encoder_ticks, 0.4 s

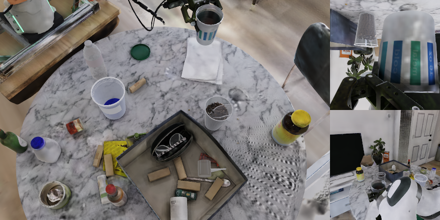R joints 84 47 -42 -108 -66 139 136, 581 363 191, 82 -40 -41, 43 90 -2, 82. Camera 914 -271 897, -29 34 -89, 76 65 0
3007,2587,1568,816,1300,3632,3593,82

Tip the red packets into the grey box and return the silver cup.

3005,2586,1568,816,1296,3633,3601,82
